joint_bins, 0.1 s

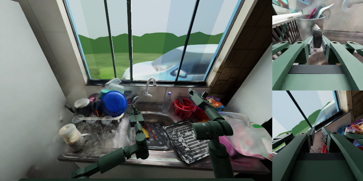R joints 119 -103 68 115 -40 -69 -131, 646 -417 292, 97 -20 -11, -22 -85 -47, 22. L joints -104 -125 152 -55 71 76 -82, 668 16 69, 93 11 -35, 12 -99 0, 23. Torso joints 172. Base. Camera 104 0 631, 85 0 -53, 0 -100 0

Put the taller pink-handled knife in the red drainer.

128 128 126 125 130 129 130 64 128 128 128 128 128 128 128 56 128 128 128 128
